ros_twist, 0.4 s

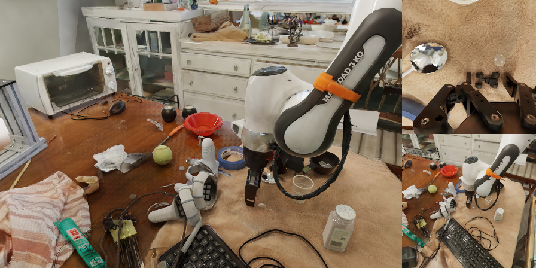R 528 16 20, 0 1 -100, -20 98 1, 56. Camera 371 526 523, 46 -73 -51, -85 -52 -2

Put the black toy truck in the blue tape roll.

twist: {linear: {x: 0.000, y: -0.001, z: 0.000}, angular: {x: 0.01, y: 0.00, z: 0.00}}
gripper: {position: 0.012}
